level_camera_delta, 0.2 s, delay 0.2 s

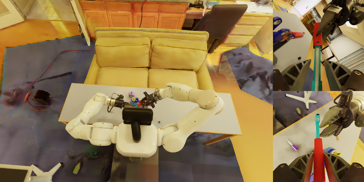R 44 1084 486, -69 72 -3, -52 -47 71, 15. L -33 1106 458, 97 8 -22, -6 -81 -58, 26. Camera 1500, 0 87 49, 100 0 0

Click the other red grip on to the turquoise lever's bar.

R506498502510504502485 L434496529524496512518
